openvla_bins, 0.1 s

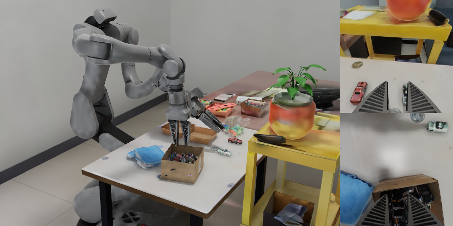R 50 128 1729, 9 94 32, 89 7 -45, 36. L 228 70 1869, 72 67 -17, -46 29 -84, 37. Camera 818, 0 -94 -34

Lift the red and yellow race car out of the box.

128 130 129 128 128 128 79 128 128 128 128 128 128 82
